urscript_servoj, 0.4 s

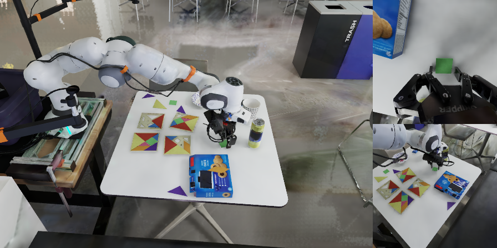R joints -16 64 21 -63 -23 124 -16, 764 -42 10, 0 0 -100, -37 93 0, 59. Camera 650 -979 920, -6 76 -65, 100 8 0
servoj([-0.2852, 1.1103, 0.3667, -1.1062, -0.3931, 2.1585, -0.2733])
rq_move(85)

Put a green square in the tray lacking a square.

servoj([-0.2856, 1.1037, 0.3654, -1.1167, -0.3920, 2.1620, -0.2630])
rq_move(144)
